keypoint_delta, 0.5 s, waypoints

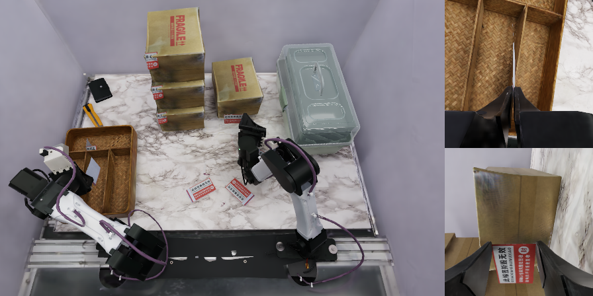R 104 903 583, 28 9 96, 8 99 -12, 52. L -424 821 311, -5 64 76, 94 -23 25, 0. Camera 982, 1 89 46, 100 -1 0

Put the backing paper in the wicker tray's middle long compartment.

R507512533531481483520470500 L492504496498506496506504498
